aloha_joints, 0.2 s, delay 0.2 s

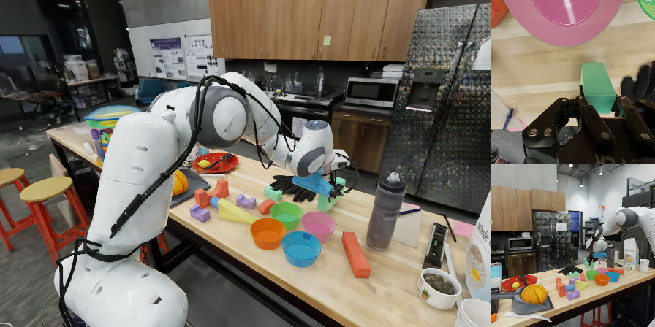R joints -1 26 -17 -107 13 154 -8, 690 -210 73, 33 -11 -94, 31 95 0, 36. Camera -128 -323 611, 78 44 -44, 47 -88 -4
[-0.017, 0.459, -0.293, -1.876, 0.233, 2.682, -0.139, 0.41]

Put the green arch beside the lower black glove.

[-0.020, 0.464, -0.291, -1.873, 0.236, 2.678, -0.143, 0.00]
